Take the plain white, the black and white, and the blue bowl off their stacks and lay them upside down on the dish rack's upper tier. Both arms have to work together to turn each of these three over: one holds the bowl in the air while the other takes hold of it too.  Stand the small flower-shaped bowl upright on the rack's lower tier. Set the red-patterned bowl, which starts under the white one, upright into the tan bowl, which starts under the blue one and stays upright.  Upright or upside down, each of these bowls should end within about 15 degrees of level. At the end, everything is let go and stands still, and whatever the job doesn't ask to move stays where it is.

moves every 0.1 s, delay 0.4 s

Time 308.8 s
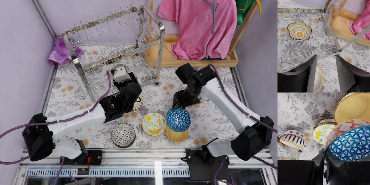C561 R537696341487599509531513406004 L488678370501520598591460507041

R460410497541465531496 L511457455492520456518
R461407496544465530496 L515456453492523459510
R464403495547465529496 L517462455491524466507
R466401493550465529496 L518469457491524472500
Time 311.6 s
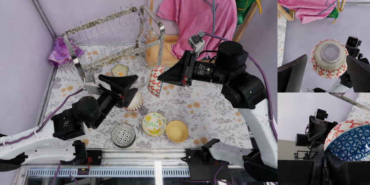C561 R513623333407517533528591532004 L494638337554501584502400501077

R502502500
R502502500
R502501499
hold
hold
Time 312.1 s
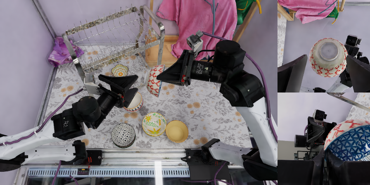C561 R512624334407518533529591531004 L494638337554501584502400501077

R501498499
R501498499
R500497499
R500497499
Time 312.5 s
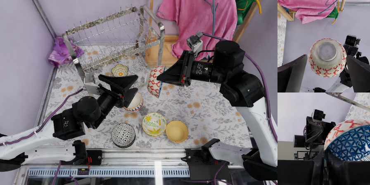C561 R513624334408520533530591530004 L494638337554501584502400501077

R500497499 L508500505500499499500
L516500510500497498500
L520499512500496497491
L520498512500496497491
L513494507500497496493
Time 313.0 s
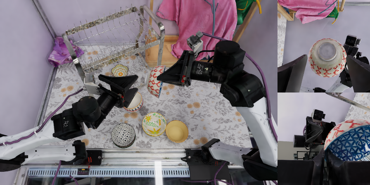C561 R513624334408519533530591530004 L494638337554501584501400501077

L507489503501497495500
L502489501501498496500
L501490501501498497500
L499492500
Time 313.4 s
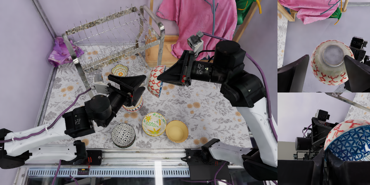C561 R513624334408520534530590530004 L501640340553503585502400502069

L499493500
L499494500
L499495500
L499495500
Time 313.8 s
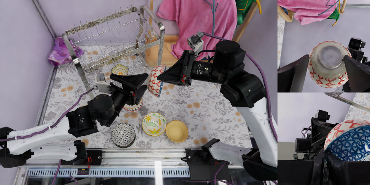C561 R513624334408520534530590530004 L502639340551501586500400501069

L499497500
hold
hold
hold
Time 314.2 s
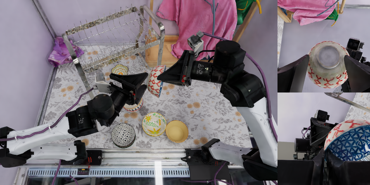C561 R513624334408520534530590530004 L502638340551500586499400501069

hold
L502499502500500500489
L504498504500500500489
L504498503500500500482
L503499502500501500489
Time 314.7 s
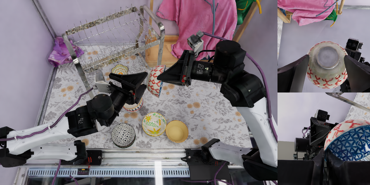C561 R513624334408519533530590531004 L502637340550500586498400501069

L502500500500501500460
L503501500500502501460
R499502501 L504501499500502501460
R499502501 L504501499500502500460
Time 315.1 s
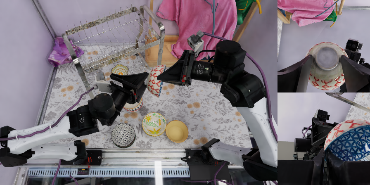C561 R513624334408519533530590531004 L503637341549500587498400501053

R499502501 L504501499500502500460
R499502501 L504501499
R499502501 L504501499
R499502501 L504501499
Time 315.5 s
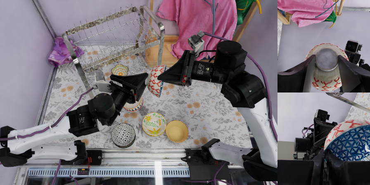C561 R513623333408519534529590531004 L502637341549500587498400501044

R499502501 L504501499
R499502500 L503501499
R499502500 L503501498
R499502500 L503500498
R499502500 L503501498
R499502500 L502500499
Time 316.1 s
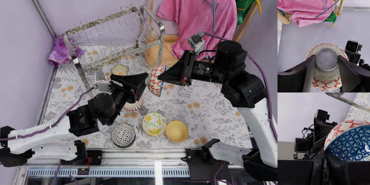C561 R513623334408519534530590531004 L502637341549500587498400501044

hold
R499502500
R499502500 L502500498
L502500498
hold
R500501499499499500524
R500501499499499500524
R509500496499500500521
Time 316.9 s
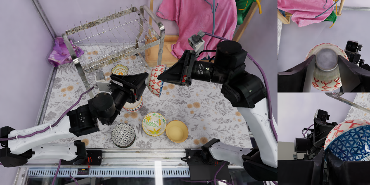C561 R513623334408519534530590531004 L503637341549500587498400501044

R519499495 L493497502
R526503495500501497500 L485489511503495505490
R529508494501500494500 L479482520506492509490
R525517494502497490500 L466465536511487516490
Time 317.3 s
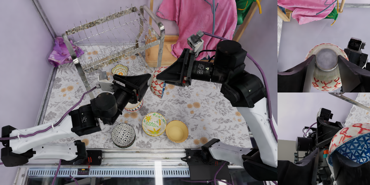C561 R513623333407518532528591531027 L505638341552500585499400501044

R518524494502494488500 L456451548516483521490
R503545503503488481500 L447443555519482528490
R491561511505484476500 L444444555520482533490
R477580521508480470500 L444453550518483537490
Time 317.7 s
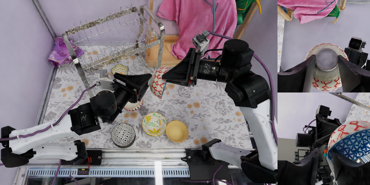C561 R518623333407518531528590532027 L504637343553501585505400499044

R470591524512477466500 L447462546516485539490
R469593522520475465500 L451474541512487539490
R472591522527475466500 L453479538510488539490
R475585521532472468500 L455487534507489538490
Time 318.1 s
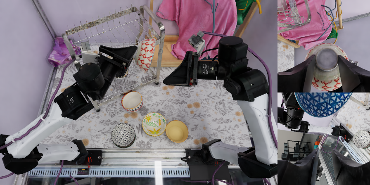C561 R517632334406528520534584542027 L490619360536495593528405484044

R477583523535470470500 L456491531505490538490
R478584525536469471505 L455496529503491538490
R479585526536467471505 L454499529502492538490
R481580526536468474500 L452505528499494539490
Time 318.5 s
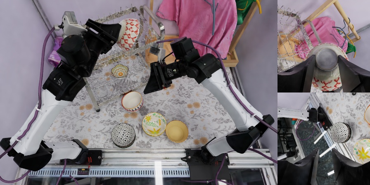C561 R501660340416554498541567562027 L475609375525495597562424480044

R482575527535468477500 L452510527497496540490
R489564525530474481500 L457514520495499537490
R494555523525479485500 L462517514493501534490
R502542519518488489500 L470518505492503528490
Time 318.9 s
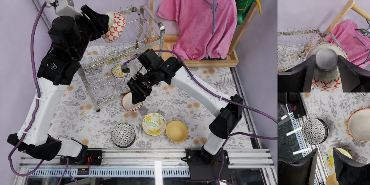C561 R489687344434574489527537589032 L463609386519501598586451484044

R508535514512494491500 L475517501493503523490
R513525510507498492500 L479515497493503518490
R514517507505500493500 L481513495494503515490
R515512505503501493500 L485505496497501510490
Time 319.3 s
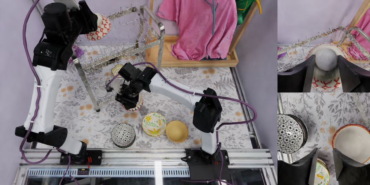C561 R480707348447584492503511599032 L452614395517514598597482486044

R517511503502501492500 L488499496499499506490
R518509502501501492500 L490494496501497504490
R519509501501501491500 L490490497503496502490
R518509500500501492500 L489489498504496502490
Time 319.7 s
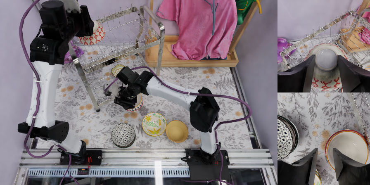C561 R479712350447585496499504600032 L448621396520526594598497480044

R516508499499501493500 L489489498504495501490
R512505499499501495500 L490490498504495501490
R507501500 L491490498503496500490
R503499500 L493490497503497500490
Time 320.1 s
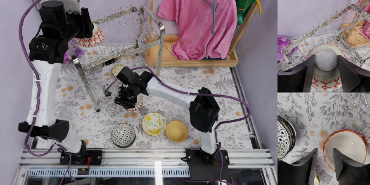C561 R480713351448586498499502600032 L448623395521529593597499478044

L495490497503498500490
R498498500 L498495498
R498498500 L500498498
R498498500 L500499498
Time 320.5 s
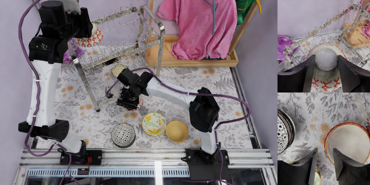C561 R483715350454589498500503600032 L446622395519529594598500480044

R498498501 L501499498
R498498501 L501499498
R498498500
R498498500 L502502501
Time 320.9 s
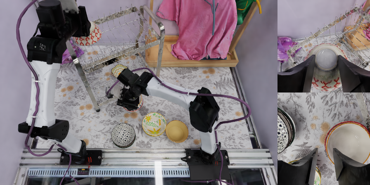C561 R483715350454589497500503600032 L445621395518527595598501481044

R498498500 L502504502
R498498500 L502504503
R498498500 L502504503
R498498500 L502501502
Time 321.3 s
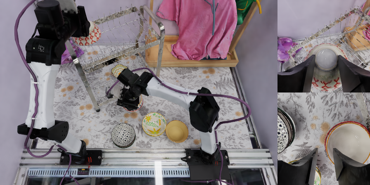C561 R483715350454589497500503600032 L445619394518526595598501481044

R498498500 L501500502
R498498501 L501500502
R500507501 L500506500
R502515502 L501511499
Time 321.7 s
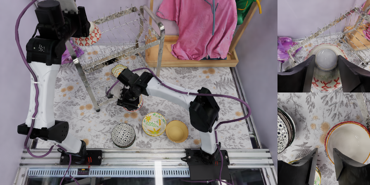C561 R483715350454589497500503600032 L445620394518527595598501482044

R503522501 L499519496501500500490
R504523501 L499519492
R502519503500500500500 L498516490505500499490
R501517504 L499511491507500499490
R501513504 L500506495507500499490
R502511503 L501503498507500499490
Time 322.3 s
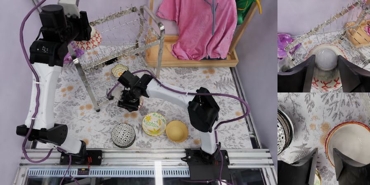C561 R484719350454589497500503600032 L445628395517531594598501482044

R502508502 L502501500506500499490
R501507501 L501503500504500499490
R502507500 L501503499503500499490
R502507500 L500505498
